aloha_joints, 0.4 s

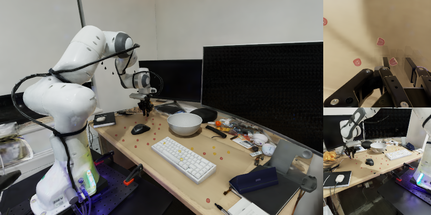R joints 13 45 7 -91 -8 134 22, 648 221 33, -3 0 -100, -1 100 0, 31. Camera -217 -560 503, 76 56 -34, 58 -81 -4
[0.221, 0.786, 0.128, -1.596, -0.139, 2.344, 0.382, 0.35]

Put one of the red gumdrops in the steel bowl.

[0.226, 0.812, 0.117, -1.608, -0.152, 2.415, 0.391, 0.36]
